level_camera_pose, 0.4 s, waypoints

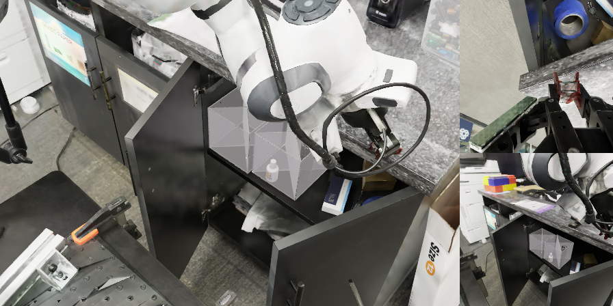R 262 610 584, 48 87 15, -30 0 95, 26. Camera 1052, 0 73 68, 100 0 0
R566652396548587515470500595026

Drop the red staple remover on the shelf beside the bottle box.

R563652395547587515469500595000
